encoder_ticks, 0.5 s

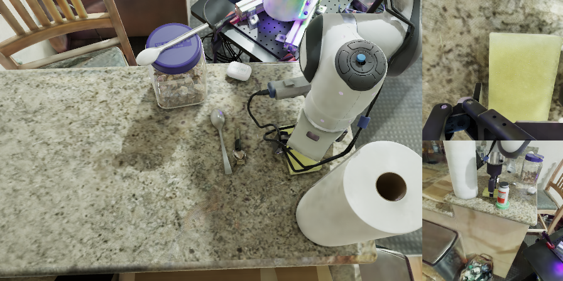R joints 22 14 17 -116 -4 130 -14, 465 361 15, 0 1 -100, -79 61 1, 86. Camera 792 382 733, -26 -25 -93, -67 74 0
2295,2203,2236,723,2007,3523,1891,86

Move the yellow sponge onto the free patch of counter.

2298,2209,2234,730,1997,3519,1907,31
